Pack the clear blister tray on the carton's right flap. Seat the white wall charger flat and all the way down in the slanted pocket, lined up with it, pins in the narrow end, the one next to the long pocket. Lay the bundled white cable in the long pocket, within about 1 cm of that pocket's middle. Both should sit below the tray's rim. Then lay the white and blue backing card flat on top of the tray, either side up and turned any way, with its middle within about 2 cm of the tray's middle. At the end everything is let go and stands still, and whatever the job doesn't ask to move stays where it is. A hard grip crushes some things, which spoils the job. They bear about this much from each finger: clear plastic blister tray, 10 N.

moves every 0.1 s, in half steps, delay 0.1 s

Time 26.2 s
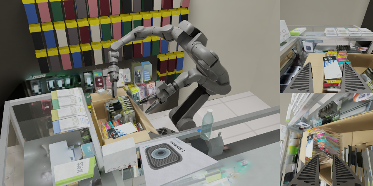C534 R455786651505563423472575560041e510710767 L507760589417547471466500594099e654745622

R585532401468518478495
R585532399468518478500e543570499
R581536400471514479494e541576485
R585548405474512478500
R569548414478510484500
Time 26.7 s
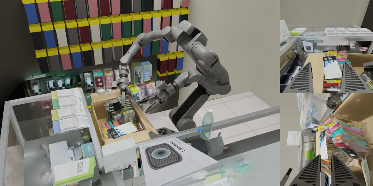C534 R474793626503540408493591540031e518724766 L507760589417547471466500594099e654745622

R553550424483510488500
R538550441492506493500
R529546455495502496500
R517534472
R511526483
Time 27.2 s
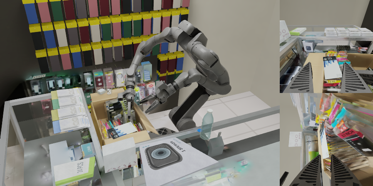C534 R482804612501532405500595532031e522735758 L507760589417547471466500594099e654745622

R505514493
R503508499e510510497
R502506501e511508500
R508510503
R505508504
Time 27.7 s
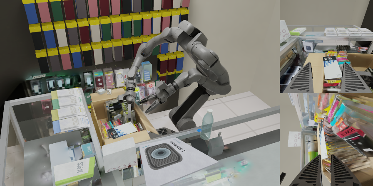C534 R482805611501532405500595532031e523738756 L507760589417547471466500594099e654745622

R501504503
R501504503
hold
hold
hold
hold
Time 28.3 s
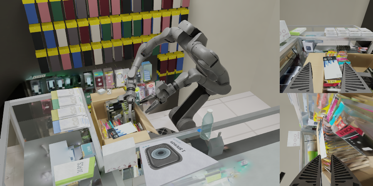C534 R483806611501532405500595532031e523738755 L507760589417547471466499594099e654745622

hold
R498504493
R498508487
R501508473
R503510463
R500508460
R498502459
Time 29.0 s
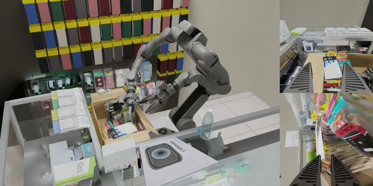C534 R483809606501532405501595532031e523740751 L507760589417547471466499594099e654745622

R498498470
R499498480
R495498490502500501495
R496498492502500501495
R496494494499500502490
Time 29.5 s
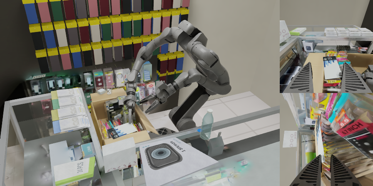C534 R483810602501533406500594533026e523741747 L507760589417547471466499594099e654745622

R498492495497500501490
R498494495499500502490
R498496495500500500493
R499496497500500500494
R500498500500500500495
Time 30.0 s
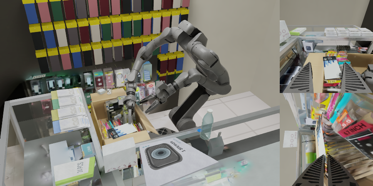C534 R483809601501533405500595533008e523741747 L507760589417547471466499594099e654745622

R500500500500500500495
R500500500500500500495
R500500500500500500495
R500498500498500499505
R500494500
R500486500494500500500
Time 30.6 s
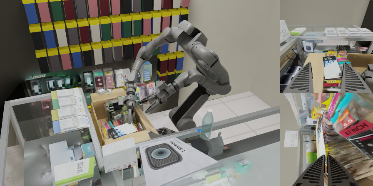C534 R483808601501532405500595532007e522741747 L507760589417547471466499594099e654745622

R501478498489500500500
R500468500487500500500
R502462501487500500505
R501452509489502500500
R501446515492502499505
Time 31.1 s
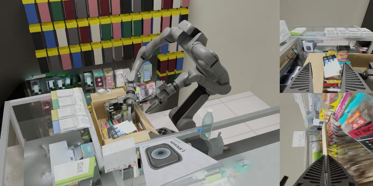C534 R483799600501522402499598522001e523740750 L507760589417547471466499594099e654745622

R492446535494506500500
R484450551494510500500
R478460579496514499505e536480577
R474464595498518499500e543472586
R479484616501520498500
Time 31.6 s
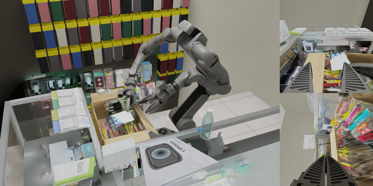C534 R478785614491517402500599517001e528734764 L507760589417547471466499594099e654745622

R473488626501522498500
R465484632501524498500
R468484631498524499500
R468486631498522499500e548438566
R468490629500522500500e545436557
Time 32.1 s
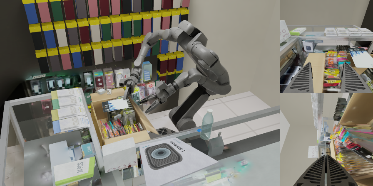C534 R468778645472515405503599515001e538721784 L507760589417547471466499594099e654745622

R482512627501522496500
R478512626501522496500
R470512623501522496500
R473518622501522496500
R491548637502524488500e564486523
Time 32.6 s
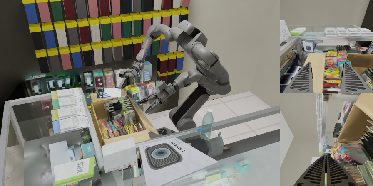C534 R458775672456513411504599513001e546709793 L507760589417547471466499594099e654745622

R497566654502526484500e562484522
R493568666501528485500e556482520
R493570667501528485500e547484517
R498566640501524485500
R491542614500520489500
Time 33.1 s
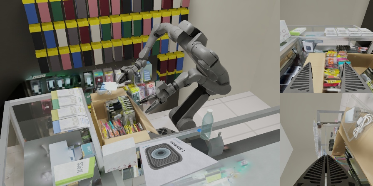C534 R453785706440517422514598511001e556707796 L507760589417547471466499594099e654745622

R485524588499516496500e543518505
R487518572501512496500e555534501
R497520556499510496500
R503518537499508496500
R503506516
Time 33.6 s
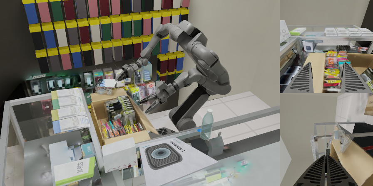C534 R450789722432519429518598509001e564710797 L507760589417547471466499594099e654745622

R500500506e518514498
Re516516497
hold
hold
R499496497
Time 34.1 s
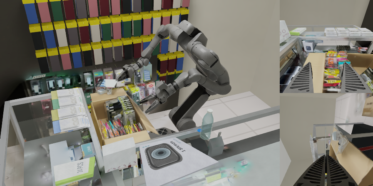C534 R450790723432519430519598509001e566711797 L507760589417547471466499594099e654745622

hold
hold
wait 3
R497504497
R494508494
R489518490e515546482
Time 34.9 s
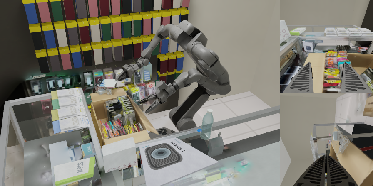C534 R449790722432519429518598509001e566714796 L507760589417547471466499594099e654745622

R482522485e517560476
R478524486
R478522486
R483518489
R489514494
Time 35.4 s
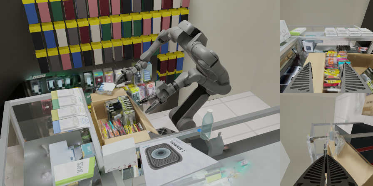C534 R446797719432519429518598509001e567723791 L507760589417547471466499594099e654745622

R494512498
R498510499e504518489
R500506500e505512493
hold
hold
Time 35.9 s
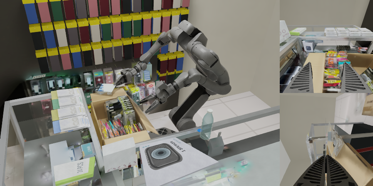C534 R445799719432519429518598509001e567727789 L507760589417547471466499594099e654745622

hold
hold
R500512500500500500522
R500522500500500500522
R499524497499500502514
R497524497
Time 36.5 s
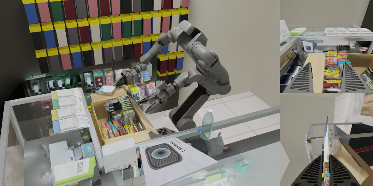C534 R446803719432520429518598510021e567729787 L507760589417547471466499594099e654745622

R495522496
R495520496
R503510503
R510500512
R528494527
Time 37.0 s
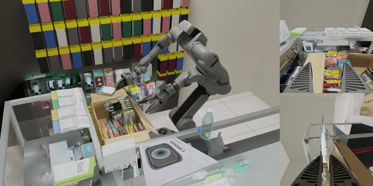C534 R446807719432518429518598509021e567731786 L507760589417547471466499594099e654745622

R541492540503500497500
R545476540507500492500
R545462540510500491500
R547478528510498489500e529428538
R543494518509498488500e530454522
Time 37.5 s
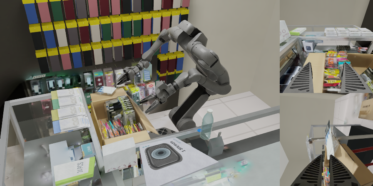C534 R452797728432523431520597514021e571719794 L507760589417547471466499594099e654745622

R533506510503500491500
R522514504500500494500
R508506503
hold
hold
